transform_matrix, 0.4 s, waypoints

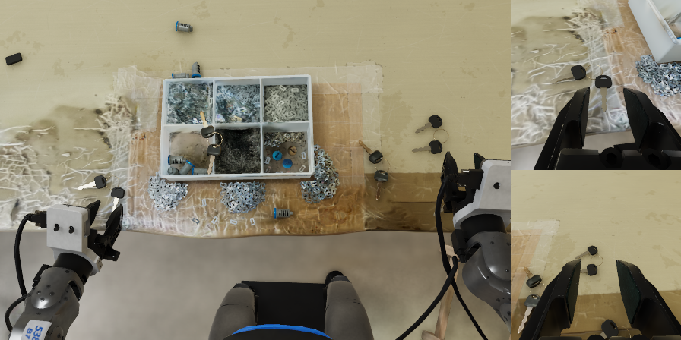R 295 -241 85, 90 -3 -43, -5 -100 -3, 34. L 230 278 32, 81 -13 -58, -14 -99 3, 33. Camera 147 6 695, 21 6 -98, 2 -100 -6
right matrix: 0.429 -0.046 0.902 0.295 -0.046 -0.999 -0.030 -0.241 0.902 -0.029 -0.430 0.085; gripper: 0.034
left matrix: 0.573 -0.141 0.808 0.230 -0.059 -0.990 -0.131 0.278 0.818 0.028 -0.575 0.032; gripper: 0.033

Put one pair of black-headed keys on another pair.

right matrix: 0.532 -0.406 0.743 0.361 -0.235 -0.914 -0.331 -0.233 0.813 0.001 -0.582 0.034
left matrix: 0.562 -0.147 0.814 0.232 -0.078 -0.989 -0.125 0.280 0.823 0.007 -0.568 0.036
